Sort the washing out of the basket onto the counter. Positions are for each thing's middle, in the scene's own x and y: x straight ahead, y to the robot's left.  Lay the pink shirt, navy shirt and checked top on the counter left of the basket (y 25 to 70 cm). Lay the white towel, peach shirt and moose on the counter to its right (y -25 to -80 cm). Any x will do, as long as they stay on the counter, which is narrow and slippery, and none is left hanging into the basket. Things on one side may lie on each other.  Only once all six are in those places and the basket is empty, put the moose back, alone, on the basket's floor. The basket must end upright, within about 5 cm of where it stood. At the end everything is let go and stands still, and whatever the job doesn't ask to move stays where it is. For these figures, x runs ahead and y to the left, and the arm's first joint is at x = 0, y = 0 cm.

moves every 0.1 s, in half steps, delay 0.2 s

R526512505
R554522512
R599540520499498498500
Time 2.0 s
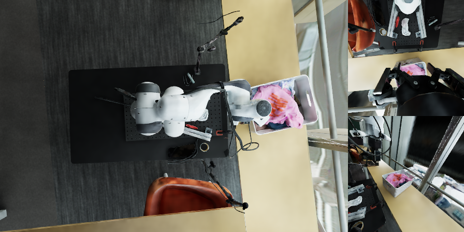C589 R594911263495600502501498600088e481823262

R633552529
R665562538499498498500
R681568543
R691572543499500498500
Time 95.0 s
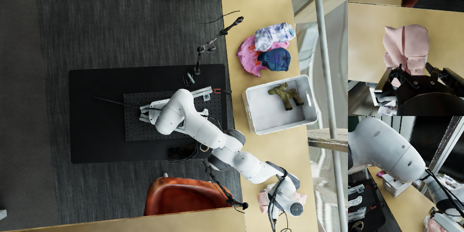C589 R663976135506600495482506598081e570880214

hold
R502468499
R502438499
R505410516497500500507
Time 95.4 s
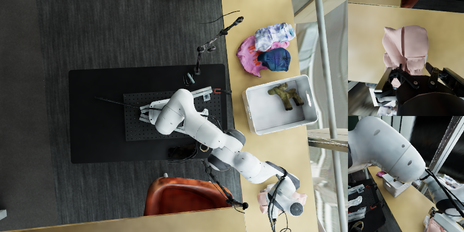C589 R663975135506600495482506598081e570879214

R505392536500500500507
R509410584500500503505
R514432623
R516460659502502506500
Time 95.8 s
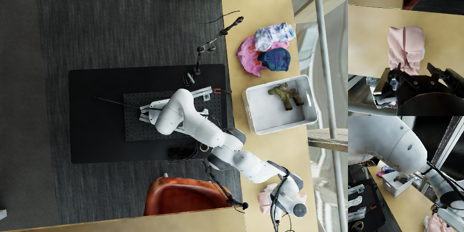C589 R665961138508600495481507598088e569871218

R518476678500502507500
R516480679
R517480673495500504500
R516478669494500502500
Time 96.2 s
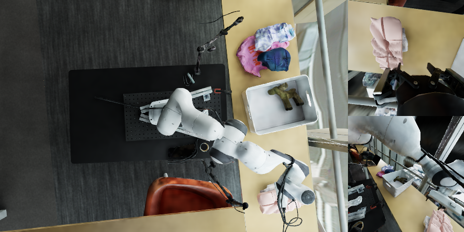C589 R670955164505600499480502598088e568859228

R519478667494500502500
R522478667493500500500
R526480666494500499500
R532484667494500499500
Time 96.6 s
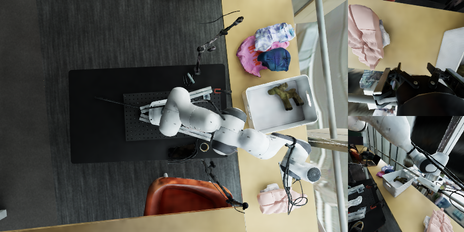C589 R673952192503600500479501598088e567850240

R534486666494500499500
R538490665494500499500
R539494664494500499500
R539496664494500499500
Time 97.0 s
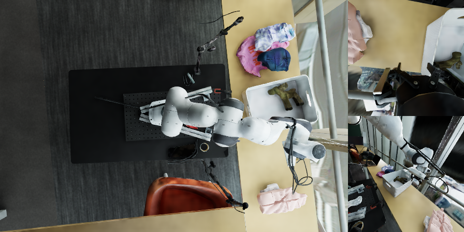C589 R676950220502600501477499597088e566846249

R541496662493500500500
R541496662493500500500
R544496663494500502500
R549496664
